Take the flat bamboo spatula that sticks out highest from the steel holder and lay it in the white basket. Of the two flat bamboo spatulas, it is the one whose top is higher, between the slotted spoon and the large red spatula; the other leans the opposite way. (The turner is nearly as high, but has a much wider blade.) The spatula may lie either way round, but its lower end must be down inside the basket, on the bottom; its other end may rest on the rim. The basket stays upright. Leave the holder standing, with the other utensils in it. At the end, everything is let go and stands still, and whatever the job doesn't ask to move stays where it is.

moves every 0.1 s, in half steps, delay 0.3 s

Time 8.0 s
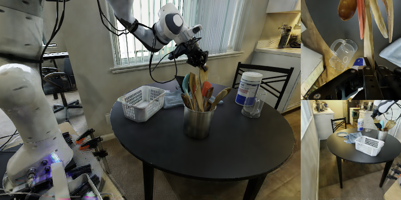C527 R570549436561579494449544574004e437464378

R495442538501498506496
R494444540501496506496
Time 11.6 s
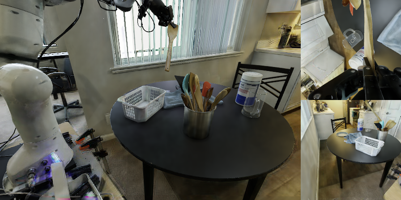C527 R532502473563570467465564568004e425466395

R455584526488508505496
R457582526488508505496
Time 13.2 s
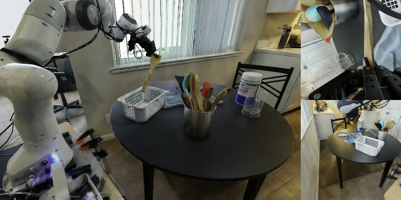C527 R510544489557561444474577558004e424487418

R484524503501500508496
R482526504501500508496
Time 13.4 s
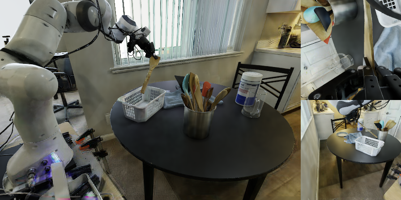C527 R509545490557560444475578558004e424488419

R480528504501500508496
R480530504501500508496
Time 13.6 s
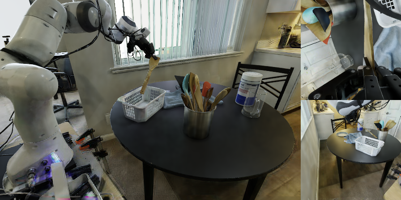C527 R508546490557560444475578558004e424489419

R482526500501500508496
R486522499501500508496
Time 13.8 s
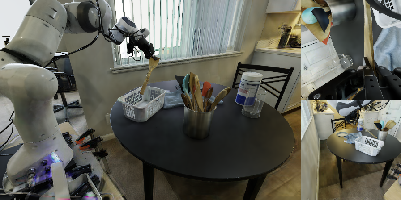C527 R508547490557560444475578558004e424489420

R488518497501500508496
R490516497501500508496
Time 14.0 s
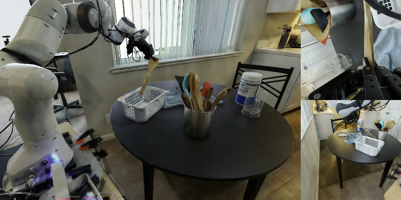C527 R507548491557560444475578558004e423489420

R490514497501500510496
R490514497501500510496
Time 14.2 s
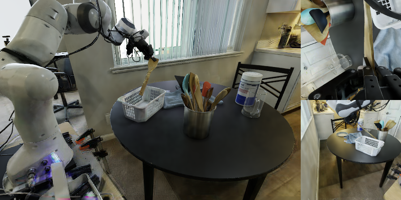C527 R506549491557560444475578558004e423489420

R490514495501500508496
R494510495501500508496
R499508494
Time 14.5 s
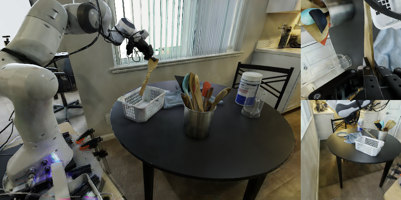C527 R506549491557560444475578558004e423490420

R501502494
R502500496
